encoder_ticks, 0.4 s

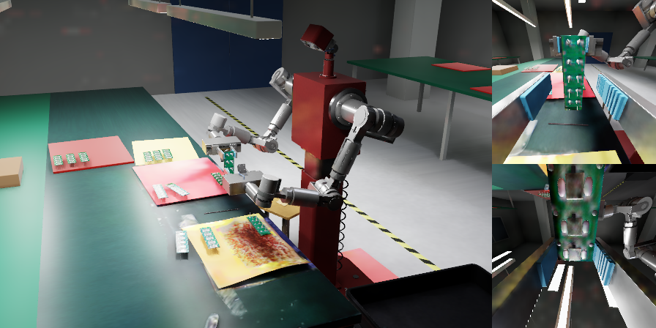R joints 132 -103 84 73 78 -77 -63, 409 0 253, 7 100 0, -100 7 0, 40. L joints -109 -96 92 -85 -85 87 75, 408 61 211, -1 -100 1, -100 1 0, 57. Camera 952 1678 860, -32 -88 -34, -94 34 0
3548,880,3003,2878,2933,1169,1327,40,805,955,3099,1077,1086,3043,2906,57

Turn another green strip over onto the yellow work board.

3547,880,3001,2873,2933,1168,1327,29,802,941,3116,1064,1110,3030,2886,57
